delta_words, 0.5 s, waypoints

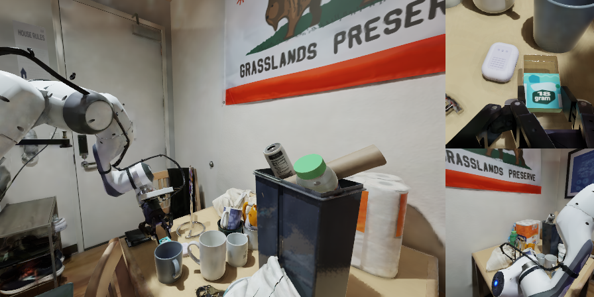R -233 439 659, 51 66 -55, -74 2 -67, 43. Camera 481, 0 12 99, 100 0 0

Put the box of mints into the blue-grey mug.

R left 3 up 117 near 19 tipaway 16 cw 6 tipleft 13 close 41
